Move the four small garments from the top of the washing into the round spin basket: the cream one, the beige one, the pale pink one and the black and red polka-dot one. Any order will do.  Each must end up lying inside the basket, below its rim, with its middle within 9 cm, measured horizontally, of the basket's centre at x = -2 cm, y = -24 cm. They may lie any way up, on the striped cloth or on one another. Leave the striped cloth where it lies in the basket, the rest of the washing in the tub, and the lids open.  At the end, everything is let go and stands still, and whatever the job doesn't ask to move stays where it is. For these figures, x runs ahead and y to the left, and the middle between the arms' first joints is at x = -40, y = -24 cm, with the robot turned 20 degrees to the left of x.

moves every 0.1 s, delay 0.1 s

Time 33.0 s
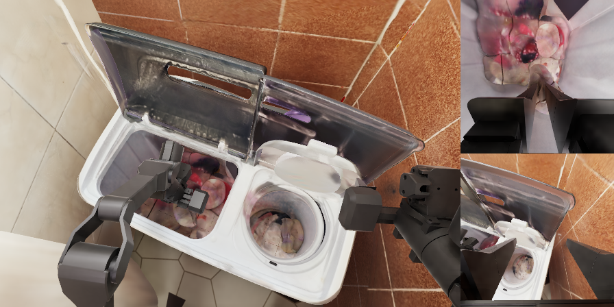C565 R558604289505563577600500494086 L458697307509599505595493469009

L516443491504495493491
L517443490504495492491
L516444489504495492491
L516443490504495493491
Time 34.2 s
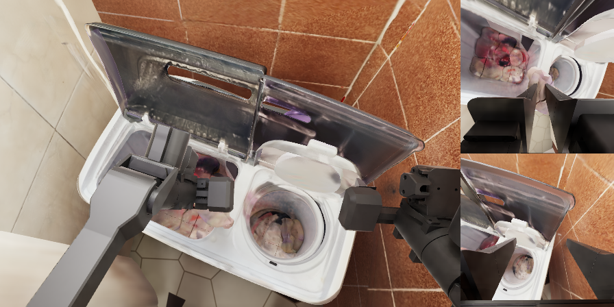C565 R558604289505563577600500494086 L483638292534590526594468487009

L531472479504494493491
L521481485503496495491
L514487491502498496491
L506494496
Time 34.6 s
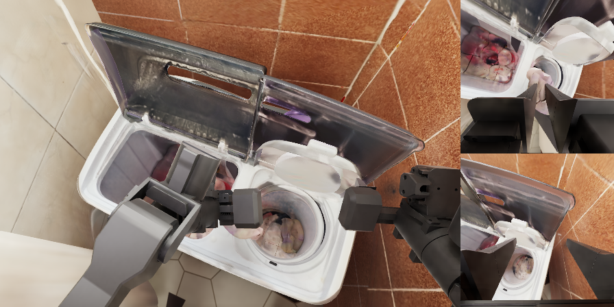C565 R558604289505563577600500494086 L494629285540586533592461492009

L502496498
L501497500
L501497500
L500498500
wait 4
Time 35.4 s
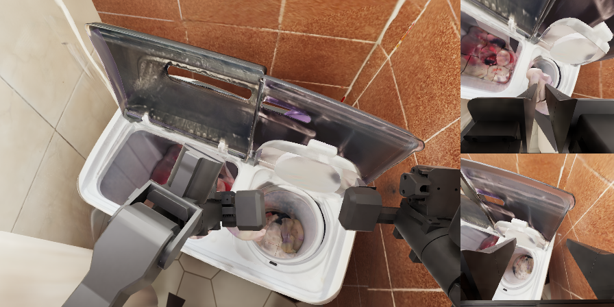C565 R558604289505563577600500494086 L495628284540585534591460492009

L505504502499499500491
L520516508497496498491
L537534515493493496491
L551550517489490494491
L559561513487489494491
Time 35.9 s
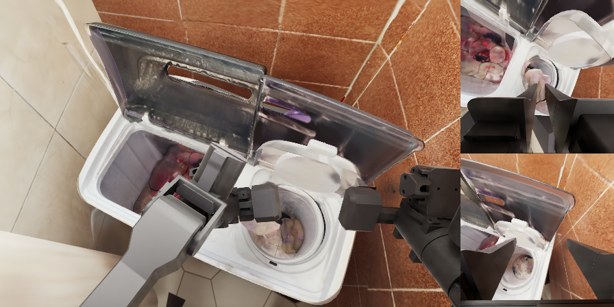C565 R558604289505563577600500494086 L507640289542586530590455503009

L560566506487489494491
L554565499488489495491
L542555495490491496491
L526536495494494498491
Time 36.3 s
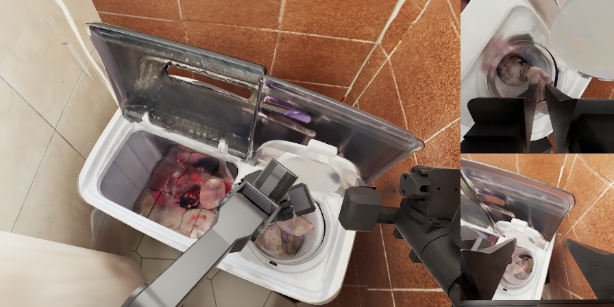C565 R558604289505563577600500494086 L529665289544587522584452524009

L510514499
L502502501
hold
hold
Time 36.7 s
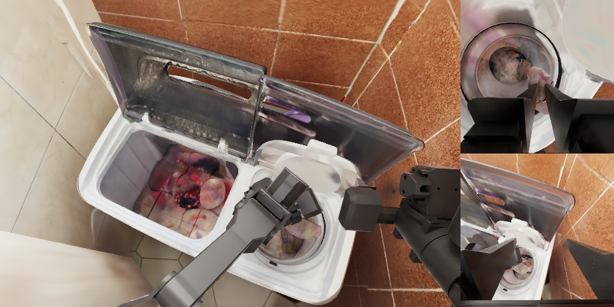C565 R558604289505563577600500494086 L531669289544587521583452527009

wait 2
L501506500
L503512500501501500491
L504516500
L504516500500501501491
